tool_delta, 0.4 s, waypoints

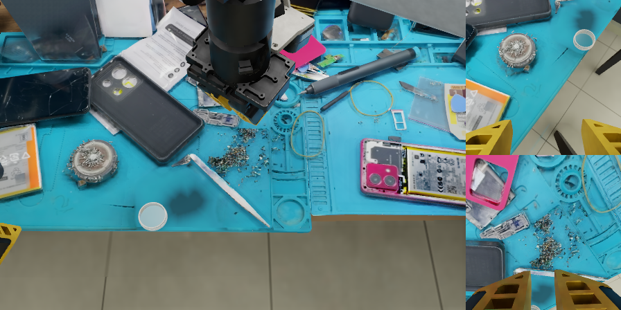R 8 449 293, 2 100 4, 81 1 -59, 13. L -233 439 162, 53 75 41, 61 0 -79, 47. Camera 537, 0 89 46, 100 0 0

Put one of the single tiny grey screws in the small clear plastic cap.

R485482525497495508499 L501513508497506502499
